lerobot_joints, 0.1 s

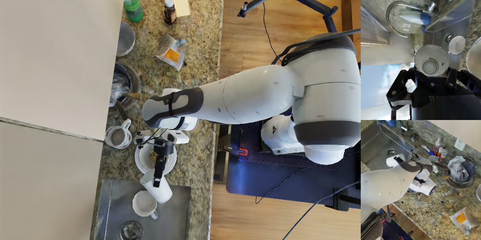R joints 1 18 1 -132 88 109 117, 505 248 346, 9 96 -28, 3 -28 -96, 81. Camera 431 149 1181, 1 -16 -99, -99 -10 0
{"j1.pos": 1.3, "j2.pos": 17.9, "j3.pos": 1.3, "j4.pos": -132.5, "j5.pos": 88.2, "j6.pos": 109.0, "j7.pos": 117.0, "grip.pos": 91}

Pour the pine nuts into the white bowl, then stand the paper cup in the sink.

{"j1.pos": 5.7, "j2.pos": 21.6, "j3.pos": 3.6, "j4.pos": -128.0, "j5.pos": 87.8, "j6.pos": 116.1, "j7.pos": 110.4, "grip.pos": 92}
